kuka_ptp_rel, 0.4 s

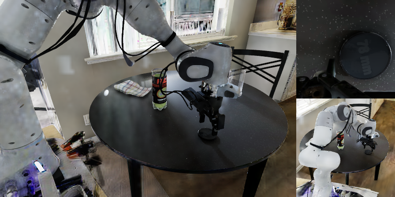R joints 0 42 -29 -103 30 138 -17, 580 -292 36, 0 -1 -100, 45 89 0, 88. Camera 10 -572 490, 59 67 -46, 74 -67 -4

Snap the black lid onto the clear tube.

PTP_REL {A1 -0.21, A2 0.08, A3 0.19, A4 0.12, A5 -0.13, A6 0.03, A7 0.06}
